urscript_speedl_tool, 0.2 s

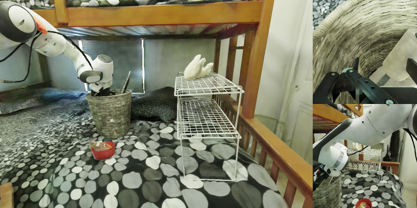R -348 317 1055, -26 81 52, 94 8 34, 76. Camera 505, 0 30 95, 100 0 0

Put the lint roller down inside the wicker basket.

speedl(in_tool([0.063, -0.029, -0.157, 0.01, -0.01, 0.01]), a=5)
rq_move(38)
